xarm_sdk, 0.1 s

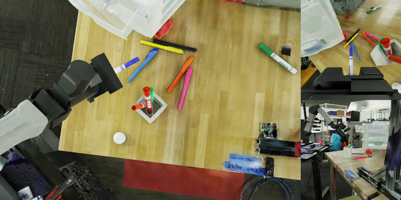R 468 26 84, 68 -4 -73, -24 -95 -18, 11. Camera 459 -174 1023, 7 7 -100, 72 -69 0
arm.set_servo_cartesian([467.9, 25.8, 83.8, -166.1, -41.4, -23.6])
arm.set_gripper_position(132)

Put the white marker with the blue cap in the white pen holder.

arm.set_servo_cartesian([453.4, 28.8, 134.4, -156.9, -33.3, -39.2])
arm.set_gripper_position(0)
